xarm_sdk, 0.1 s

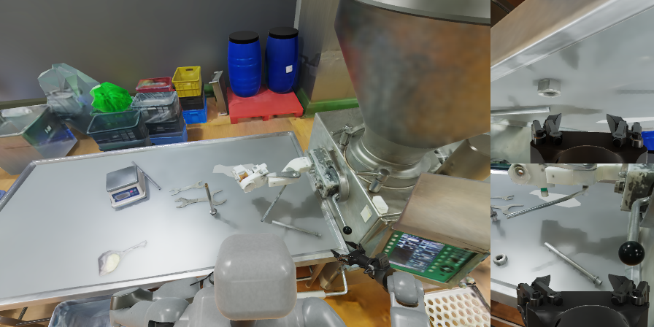R 291 -447 262, 73 32 -61, 40 -92 -1, 89. L 397 24 83, 78 -41 -47, 48 88 4, 71. Camera -104 -27 1266, 69 0 -72, -4 -100 -3
right.set_servo_cartesian([291.2, -447.4, 262.3, -178.9, -52.6, 22.5])
right.set_gripper_position(850)
left.set_servo_cartesian([397.2, 24.4, 82.9, 175.7, 61.8, 147.7])
left.set_gripper_position(678)

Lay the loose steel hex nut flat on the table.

left.set_servo_cartesian([367.8, -11.5, 68.3, 179.0, 56.5, 144.7])
left.set_gripper_position(686)
